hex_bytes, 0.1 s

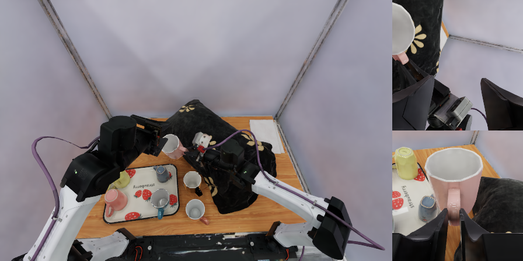R -30 592 361, -90 10 43, 40 -23 89, 13. L -101 447 344, 26 43 87, 23 -90 38, 61. Camera 891, 1 79 62, 100 -1 0

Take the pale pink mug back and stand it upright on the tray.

8038078017FE800740FFF7F481183A84D81D7EA4B3
